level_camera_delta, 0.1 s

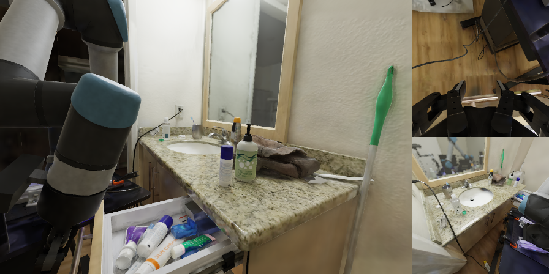R -239 248 234, -39 92 1, -42 -19 88, 50. Camera 217, 1 15 99, 100 -4 0

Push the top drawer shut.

R497517502500500500499
